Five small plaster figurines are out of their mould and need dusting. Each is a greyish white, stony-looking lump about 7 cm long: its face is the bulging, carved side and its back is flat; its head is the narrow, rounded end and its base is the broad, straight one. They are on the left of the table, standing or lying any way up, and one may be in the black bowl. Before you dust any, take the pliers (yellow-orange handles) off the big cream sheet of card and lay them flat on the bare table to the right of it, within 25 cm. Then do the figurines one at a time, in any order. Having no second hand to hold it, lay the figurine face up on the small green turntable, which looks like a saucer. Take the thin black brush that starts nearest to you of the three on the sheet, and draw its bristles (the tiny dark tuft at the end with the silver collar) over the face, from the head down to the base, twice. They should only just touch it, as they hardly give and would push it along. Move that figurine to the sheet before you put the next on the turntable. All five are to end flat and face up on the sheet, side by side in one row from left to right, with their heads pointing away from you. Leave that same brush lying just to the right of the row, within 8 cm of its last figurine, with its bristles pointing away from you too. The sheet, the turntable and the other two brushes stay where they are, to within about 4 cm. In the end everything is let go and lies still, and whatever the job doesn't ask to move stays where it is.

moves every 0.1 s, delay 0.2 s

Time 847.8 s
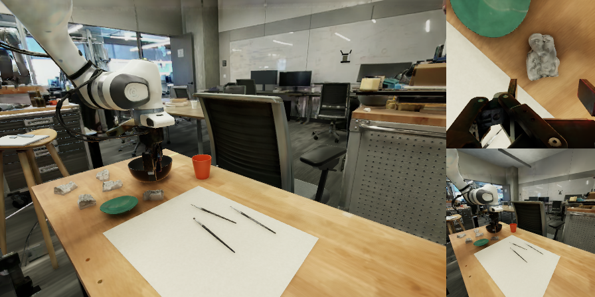C518 R444579418499600500495500600065e397444333

hold
hold
hold
hold
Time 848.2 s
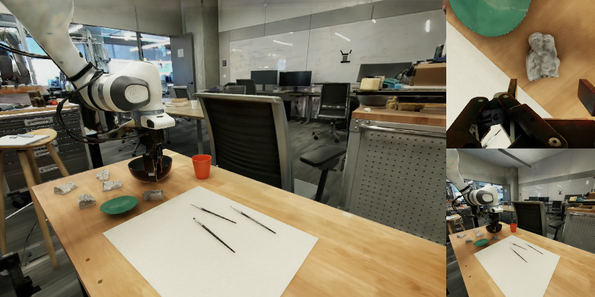C518 R444579418499600500494500600065e397444334

hold
hold
R498514501500499499507
R496529502500497499507
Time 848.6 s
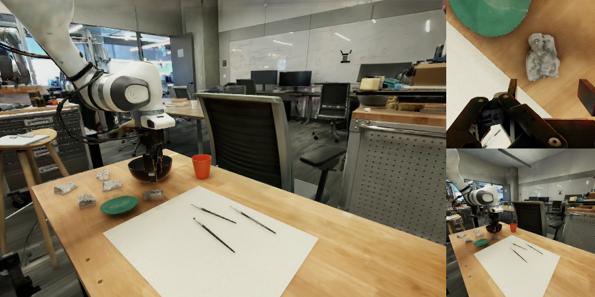C518 R444579418499600500494500600065e397444334

R496536502500496498505
R497539501500497499500
R499537500
R500528500
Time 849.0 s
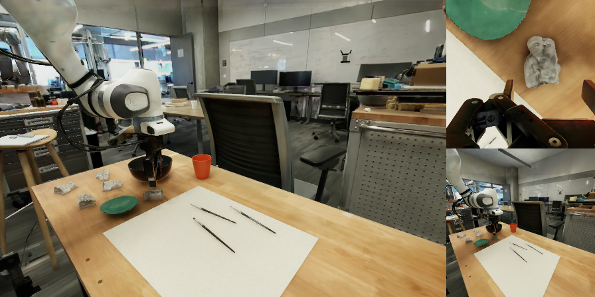C518 R443587419500600500491499600072e399447337

R501521501
R501514502
R501509503
R502505504
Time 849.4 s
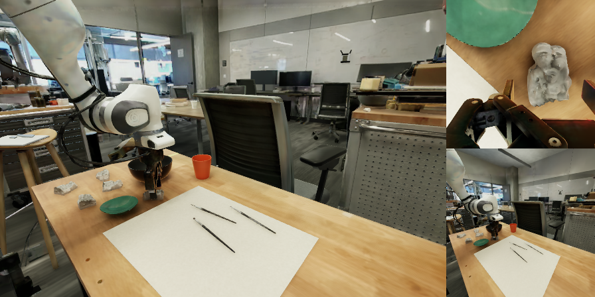C518 R442595418500600500491500600073e400451340

R502503504
R502502504
R502502503
R501503503
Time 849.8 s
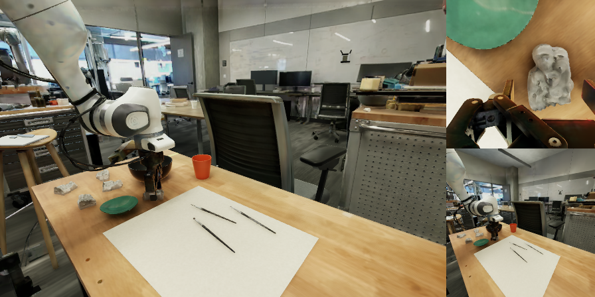C518 R442596418500600500491500600073e400452341

R501503502
R501502502500500500494
R500501501500500500494
R500500500500500500491
R500500500500500500495
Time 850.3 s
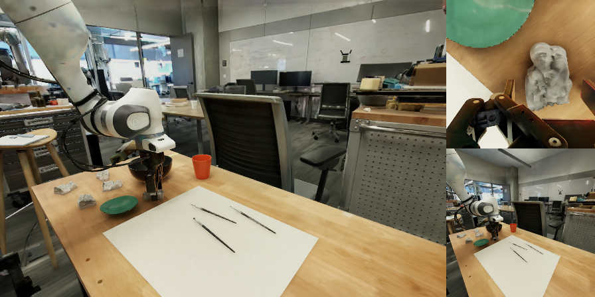C518 R443597419500600500490500600066e401453341

R500499499500500500460
R500499499500500500460
R500499499500500500460
R500499499500500500460
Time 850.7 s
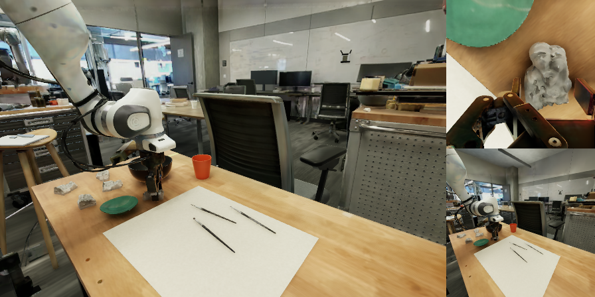C518 R443597419500600501490499600050e401453341

R499499499500500500460
R499499499500500500460
R499499499
R499500499
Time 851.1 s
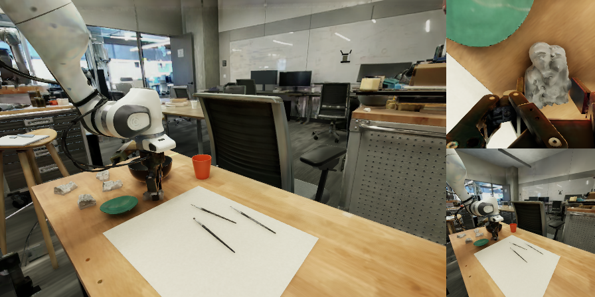C518 R443597419500600501490499600050e400452341

R499499499
R499499499
R499487498500501500490
R498474497
R491465491500506500490
R484460483499510500490
R474465471498516501490
R467471464497520501490
R463478460497522501490
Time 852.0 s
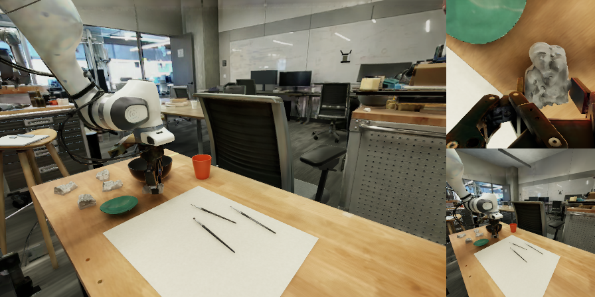C518 R442589419501600503496497600050e398448337

R463482459498522501490
R472486468498517501490
R476486472499516500490
R480487476500515500490
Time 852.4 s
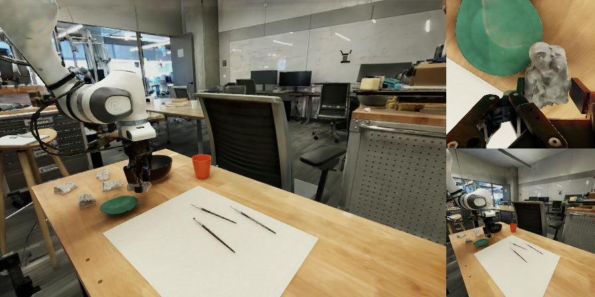C518 R432585410500600500514500599050e392441332

R482488478501515499490
R484490482501513499490
R486493484501511499490
R488496487501509499490
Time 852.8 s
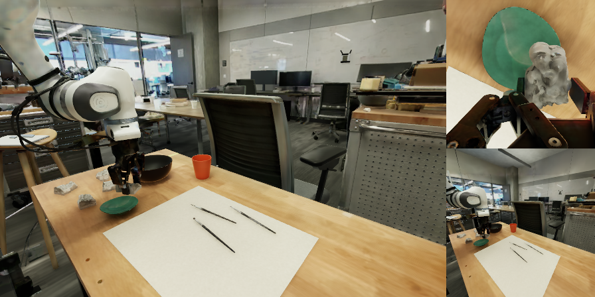C518 R427583404500600499526501597050e389437328

R490498489501508499490
R491499490501508500490
R491500491501508500490
R492499492501508500490
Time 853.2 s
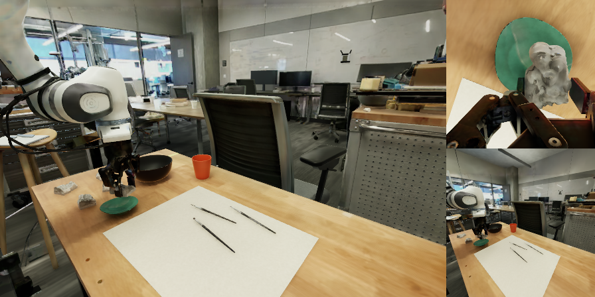C518 R425583401500600499531501595050e388436326

R492498493501507499490
R494497495500505499490
R495495497500504499490
R497494498501503499490
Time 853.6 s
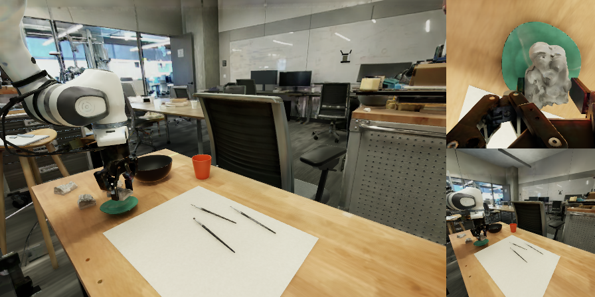C518 R423585399499600499535501594050e387436326

R498494498501503499490
R498494498501503499490
R498494498501503499490
R498495499
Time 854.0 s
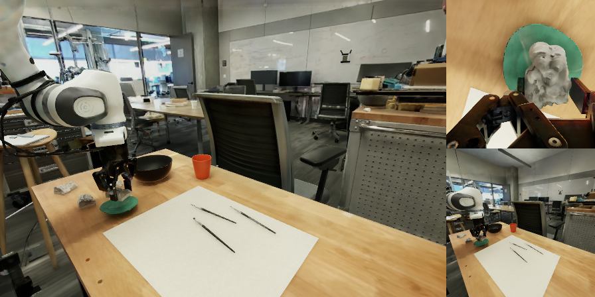C518 R423585399500600500536501593050e387436325

R499496499
R500498499
hold
hold
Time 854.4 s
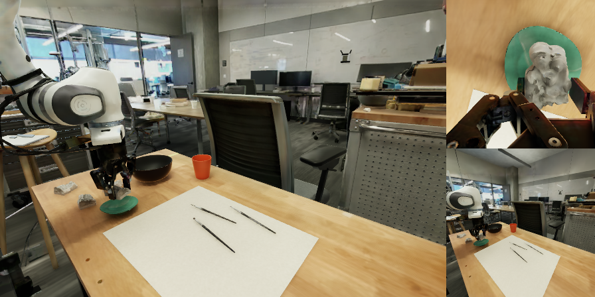C518 R422583399500600501538500592050e386435324

hold
hold
hold
hold
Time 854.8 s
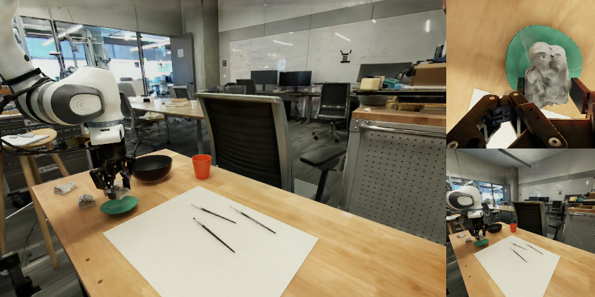C518 R422583399500600500538499592050e386435324

R500510501
R499519501499499501490
R499523501
R499525502
R499521504
R499517505
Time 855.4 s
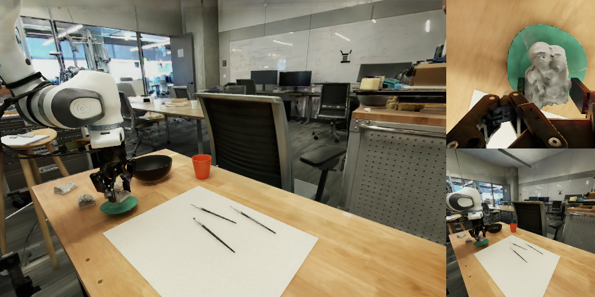C518 R422587398501600500538500593050e387436326

R499511506
R499508507
R500506507
R500505507
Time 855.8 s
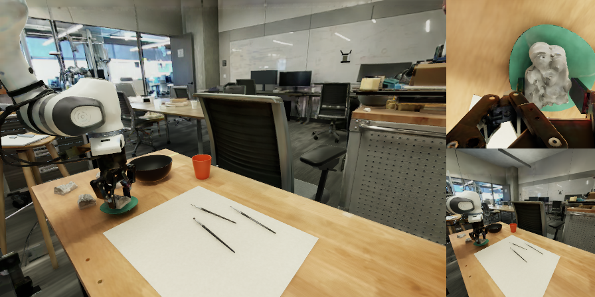C518 R422590397501600499538500593050e388438328

R500505507
R500505507
R500505506501500502519
R501505504500499502519
R502503502500499501519
R501501500500499500512
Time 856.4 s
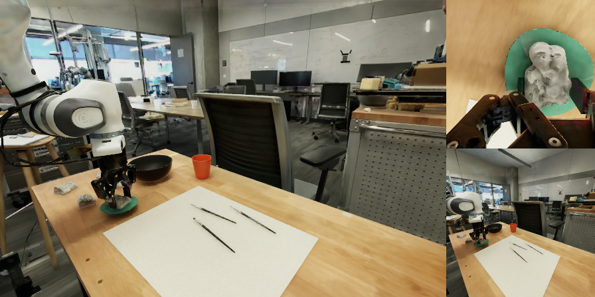C518 R422591399500600500538500593056e388438330

R500487499
R499474499
R498462498
R497452496
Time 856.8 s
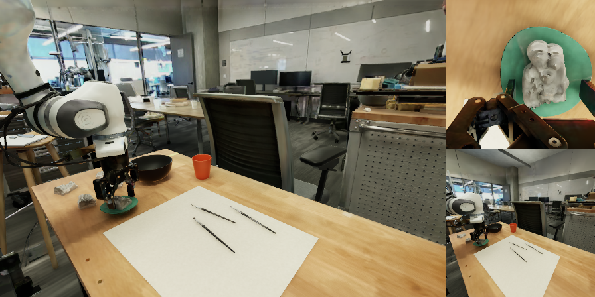C518 R423591400500600501537500593069e388438329

R497447492
R498446490
R498459488498477500500
R497474487498454499500
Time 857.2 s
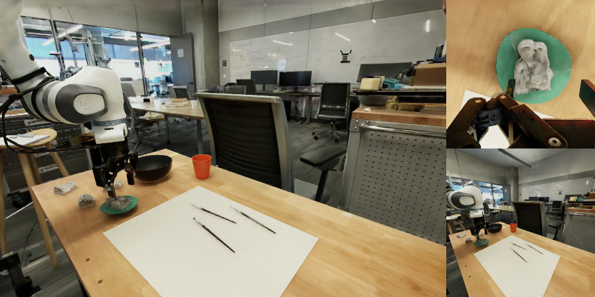C518 R423579402499600502536498593069e387435323

R497487486498438499460
R497495485497450499460
R498497485497445499460
R509499482497453499469
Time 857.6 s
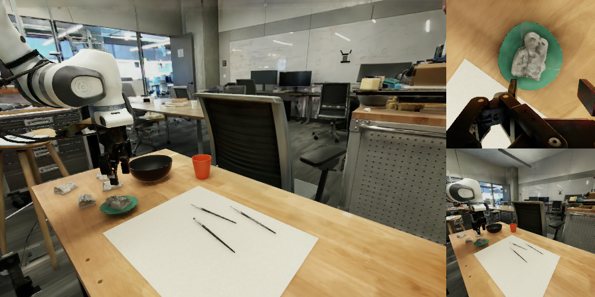C518 R422573402499600503490497599056e386432319

R520501478498459499478
R530503474498466499488
R535505472498470499500
R524504479498479499500
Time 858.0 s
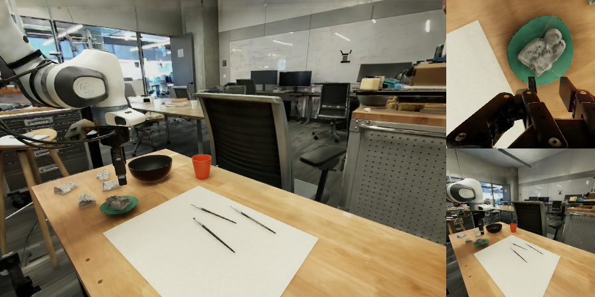C518 R427574399499600502449497586024e388432318

R520505482498481499500
R517505485498482499500
R517505487499483499500
R513503490499488499500
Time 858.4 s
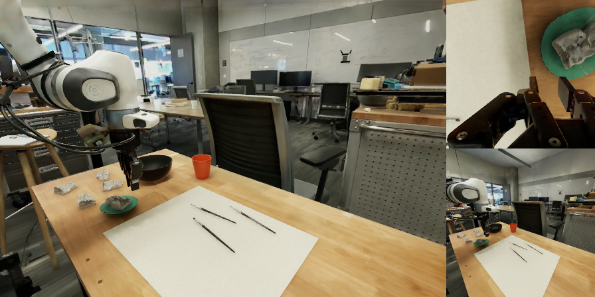C518 R434575394498600501433498575025e390432317

R513502492499490499500
R511502494500490499500
R511502495500491499500
R511502495500492499500
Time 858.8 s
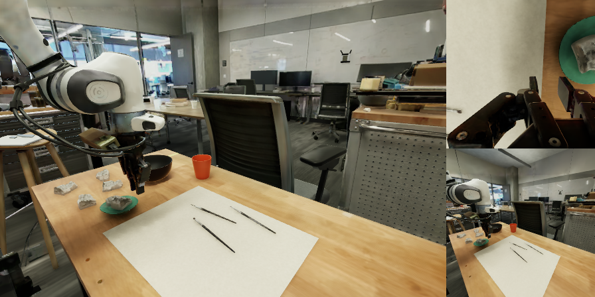C518 R439576391498600500423498564025e392433317

R511502496500493499500
R510502497500493498500
R510502497500493498500
R508501497500494499500
